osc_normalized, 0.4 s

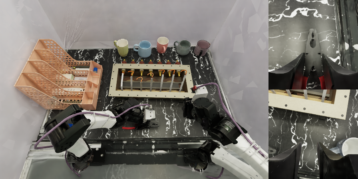R 208 -215 162, 81 12 -58, 13 -99 -1, 32. L 159 -30 40, -5 -85 -52, -100 3 5, 32. Camera -94 31 847, 51 2 -86, 1 -100 -2

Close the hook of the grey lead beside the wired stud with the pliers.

[0.000, 0.000, 0.000, 0.000, 0.000, 0.000, 0.33, 0.102, 0.148, 0.173, 0.016, 0.019, 0.010, 0.91]
